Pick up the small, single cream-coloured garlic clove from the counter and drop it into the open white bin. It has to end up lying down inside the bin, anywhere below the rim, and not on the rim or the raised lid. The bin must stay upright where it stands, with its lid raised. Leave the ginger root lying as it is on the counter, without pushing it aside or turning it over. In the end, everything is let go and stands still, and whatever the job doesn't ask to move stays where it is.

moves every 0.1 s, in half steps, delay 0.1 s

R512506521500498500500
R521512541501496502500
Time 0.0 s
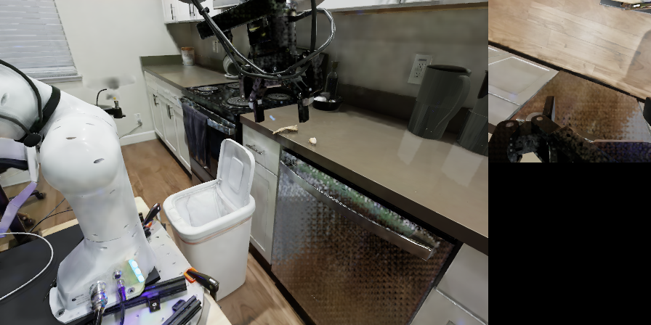C529 R515541349516597483427523564088e391478325

R534520568503492501500
R542524586504490502500
R547524595505490504500
R551522597505490504500
R554522598506488506500
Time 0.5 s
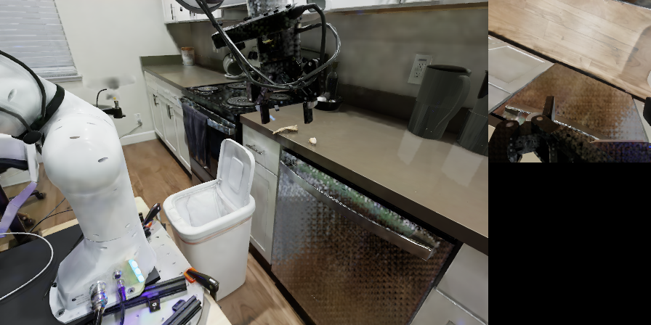C529 R521545361516597485422522559088e398474327

R555520595506488506500
R555520595506486506500
R555520595504484507500
R554522594504482507500
R555522595505480509500
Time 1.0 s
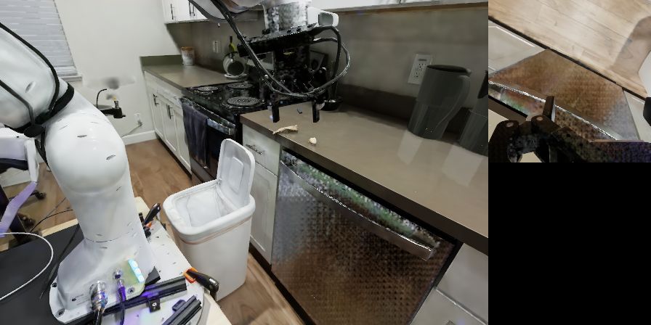C529 R529550377515598488417519552088e411469333

R555524595507480508500
R555522593507480508500
R555524593505478509500
R555524593505478509500
R557524592505478509500
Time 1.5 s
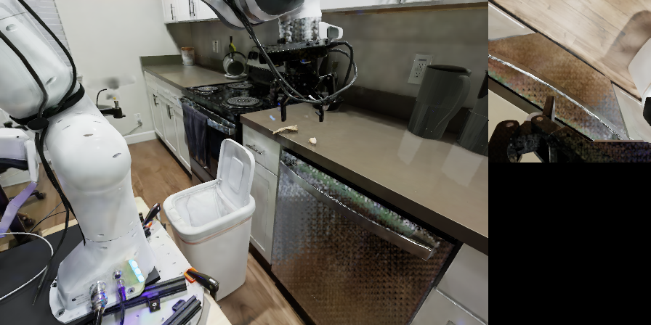C529 R537555393512599492410514542088e425466342

R558526594505478509500
R558526594505478509500
R558528594505478509500
R560528593505478509500
R560528593504478507500
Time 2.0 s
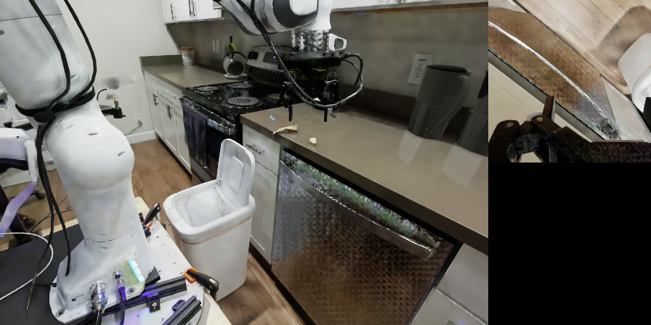C529 R545560408508600496405509531088e437467353

R560528593504478507500
R558530594504478507500
R559532595504480507500
R556532595504480507500
R556532595502482508500
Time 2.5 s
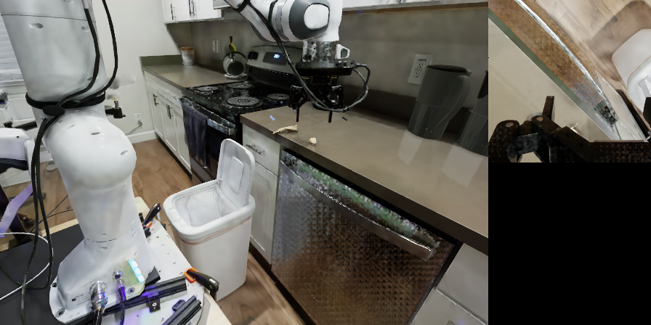C529 R553566423505600498402505519088e449471365

R555534595501482506500
R550532591501484506500
R534524568500488507500
R530520561500490507500
R528516553501492506500
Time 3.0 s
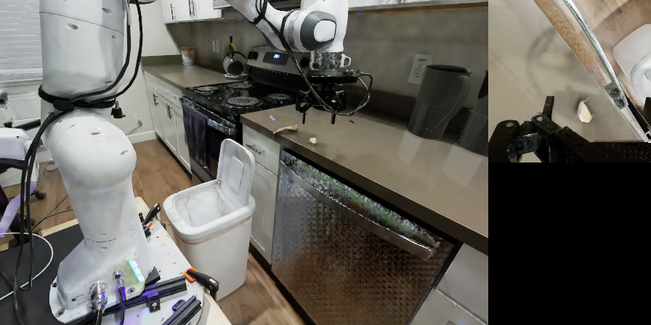C529 R561573437503600499401504511088e459478376

R524514551501492506500
R521514545501492506500
R518512540501494506500
R515510535501494506500
R512508530501496506500
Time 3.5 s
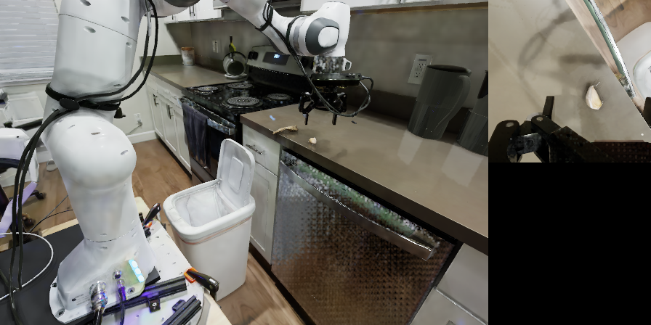C529 R565576444503600499400503508088e464482381

R509506525501496506500
R507506521501496506500
R507506521501496506500
R507506521
R504504516
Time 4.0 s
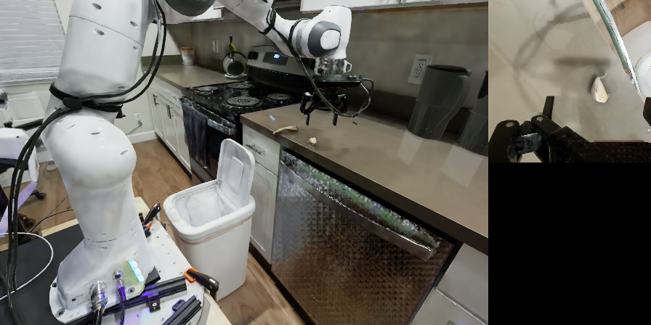C529 R567577447502600499400502507088e467485384

R502502512
R500498507
R499496505
R496496505
R496498505
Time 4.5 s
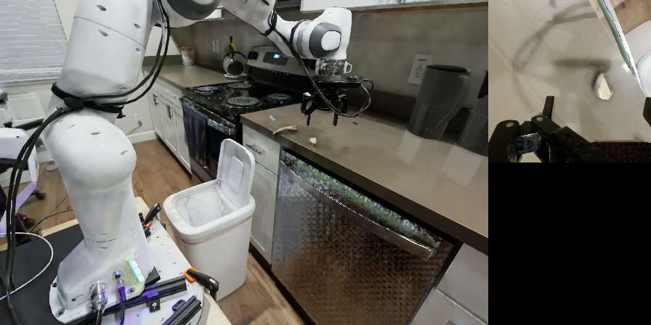C529 R567578448502600499400502507088e468487384

R498498504
hold
hold
hold
hold
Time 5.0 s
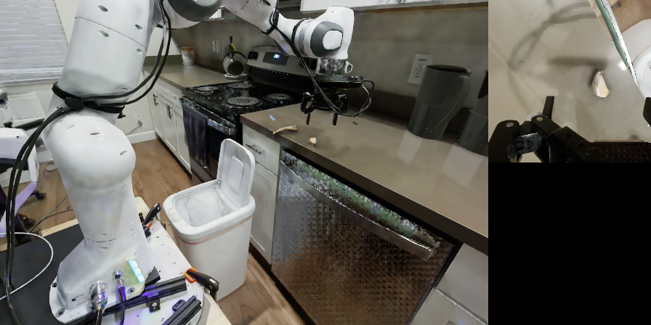C529 R567577449500600500400500506088e468487385

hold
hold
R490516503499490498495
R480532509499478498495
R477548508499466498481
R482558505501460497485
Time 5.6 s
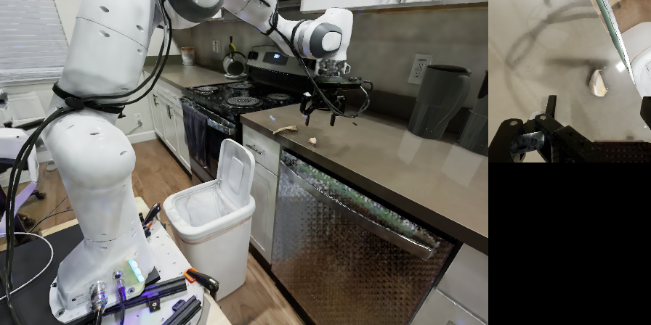C529 R565580451498600500400498498083e469488385

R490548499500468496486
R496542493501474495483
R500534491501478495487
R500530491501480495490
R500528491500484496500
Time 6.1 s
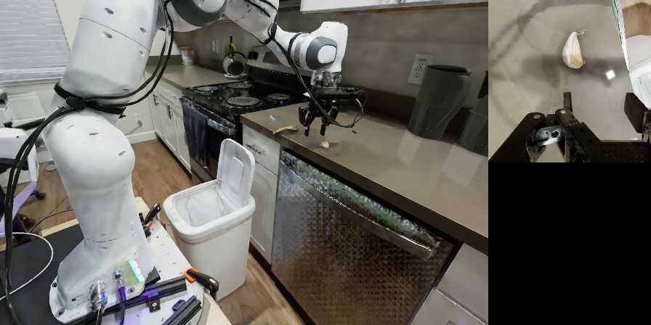C529 R564587451498600500402498480056e470489386

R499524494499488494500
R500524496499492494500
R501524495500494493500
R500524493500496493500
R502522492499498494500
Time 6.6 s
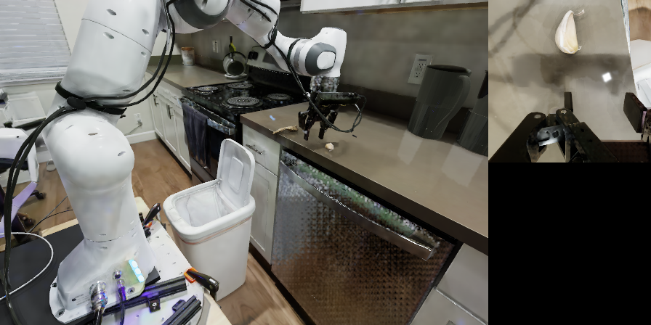C529 R564591452498600500403498476056e471490386

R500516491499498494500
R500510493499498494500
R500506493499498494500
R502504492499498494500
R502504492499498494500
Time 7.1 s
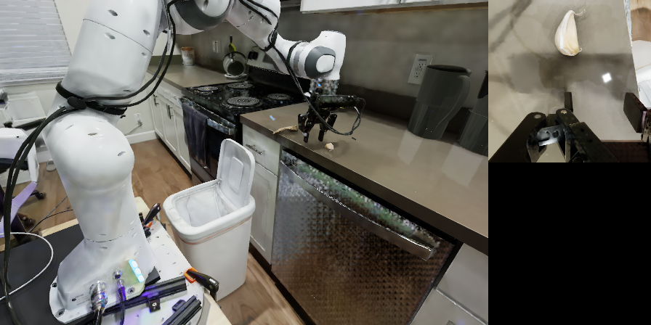C529 R564593452498600500403498476056e471490386

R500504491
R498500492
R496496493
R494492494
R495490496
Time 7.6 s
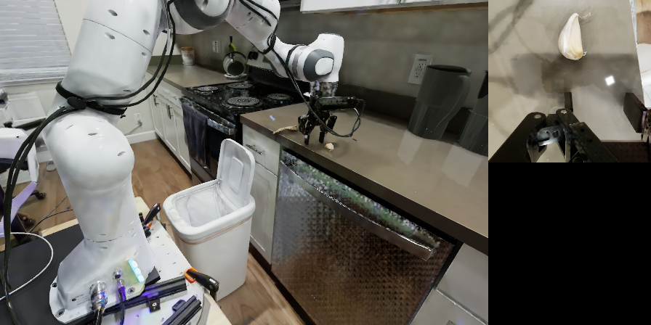C529 R564594451500600500403500474056e471490386

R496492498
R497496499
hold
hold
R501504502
